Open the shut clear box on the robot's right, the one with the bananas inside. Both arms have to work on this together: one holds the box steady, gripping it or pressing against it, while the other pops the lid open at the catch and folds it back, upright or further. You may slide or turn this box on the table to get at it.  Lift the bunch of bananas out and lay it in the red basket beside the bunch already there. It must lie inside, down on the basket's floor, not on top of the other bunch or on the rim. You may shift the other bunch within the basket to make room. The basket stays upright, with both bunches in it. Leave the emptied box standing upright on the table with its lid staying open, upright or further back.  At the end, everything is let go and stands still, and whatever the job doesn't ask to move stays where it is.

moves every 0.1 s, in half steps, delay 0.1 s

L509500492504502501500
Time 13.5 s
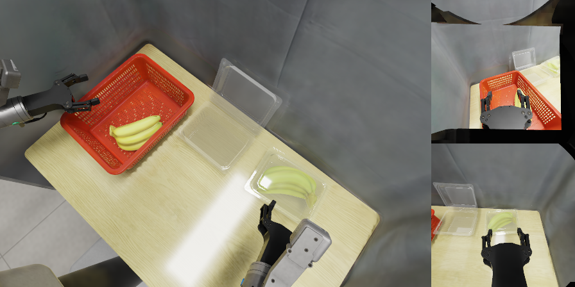C572 R537630250550556566581497441072e468621141 L420631330583527548550501413072e322606229

L520502487511504502500
L540504471521506507495
L554506461528508508495
L578506443536512510490
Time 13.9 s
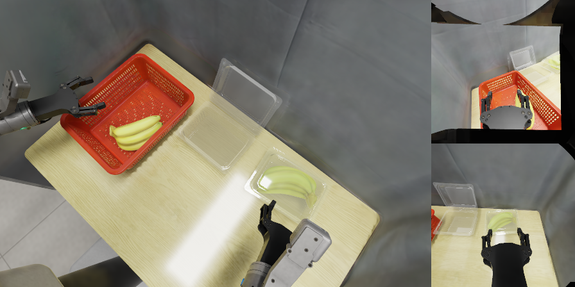C572 R537630250550556566581497441072e468621141 L425631326584525549547514413070e322606229

L593508434545514513493
L605504424549518512489
L607506424549518512492
L609508423549518512488
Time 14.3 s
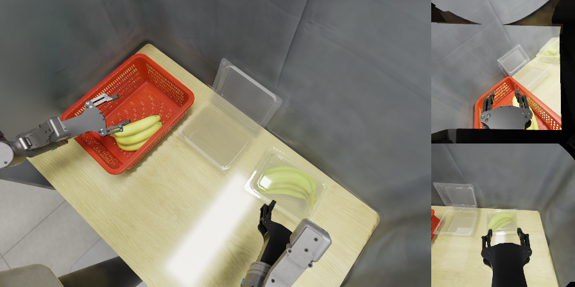C572 R537630250550556566581497441072e468621141 L443633314586517548535549420058e325609230

L609508421551518512492
L609510421551518514489
L609512423549516514492
L606518428547516513490
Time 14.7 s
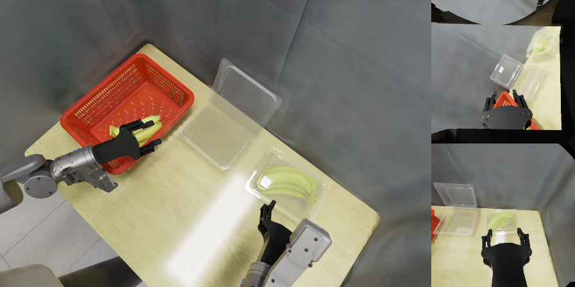C572 R537630250550556566581497441072e468621141 L464635298590510542519579442044e334616234

L604526430544514511494
L599542435538512510493
L597552438532512511500
L592568444528510510500
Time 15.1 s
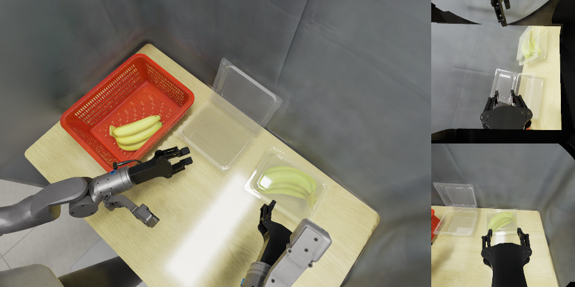C572 R537630250550556566581497441072e468621141 L485642285593506536507595468034e347623238

L589574447523508506500
L585582450521508507500
L581580452519506507500
L569568460517504505500
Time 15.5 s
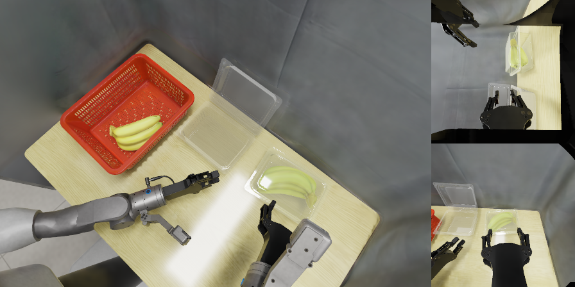C572 R537630250550556566581497441072e468621141 L502657274595504532500599486033e364628241

L557556466513506506500e573502527
L539540477509504505500e552500532
L528524485509504503500
L515512490
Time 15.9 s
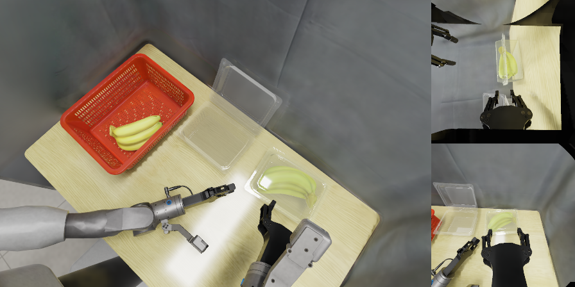C572 R537630250550556566581497441072e468621141 L512667268595505530497600494033e376629244

L506502497
hold
hold
R501504494501500496500 L511500502
R500508488503498493500 L521502507
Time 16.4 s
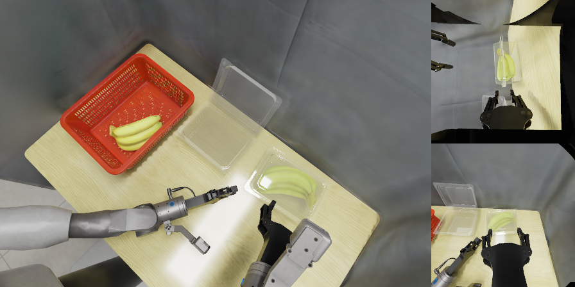C572 R537629250550556566581496441072e467620139 L513669268596505529496600495033e379628245

R498520474506496487500 L536502512500500500491
R502524463509496480500 L547504515500500500491
R497542446508496474491 L541502514500500498493e551490526
R498548436511496468491 L530502511e539490528
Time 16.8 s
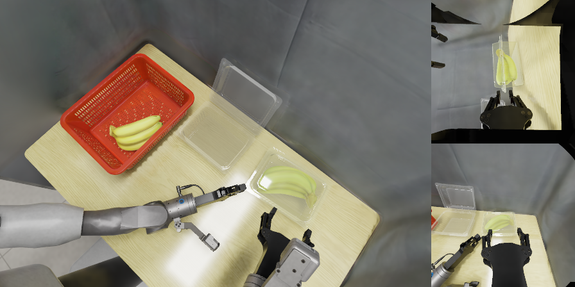C572 R538631246555543571581490443071e464615128 L520669270595505529497600495025e386627246

R494560428511494468488e463444421 L515502504504502501477
R498562425511494468493e471454444 L506500501502500500477
R500560427511494466490 L502502500500500500488
R500558427513494466493 L500502500500500500491
